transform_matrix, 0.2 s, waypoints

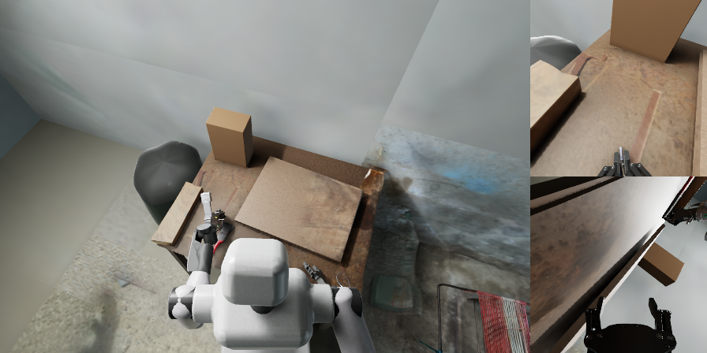R 219 -201 79, 82 46 -34, -2 62 79, 70. L 512 235 13, 72 -3 -69, 9 -99 14, 7. Camera -148 -9 1403, 53 1 -85, 0 -100 0
right matrix: -0.571 -0.016 0.821 0.219 0.642 0.615 0.458 -0.201 -0.512 0.788 -0.341 0.079; gripper: 0.070
left matrix: 0.685 0.086 0.723 0.512 0.160 -0.987 -0.034 0.235 0.710 0.138 -0.690 0.013; gripper: 0.007

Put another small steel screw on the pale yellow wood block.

right matrix: -0.570 -0.017 0.821 0.219 0.641 0.615 0.458 -0.201 -0.513 0.788 -0.340 0.080
left matrix: 0.686 0.084 0.723 0.513 0.156 -0.987 -0.033 0.235 0.711 0.135 -0.690 0.029; gripper: 0.000
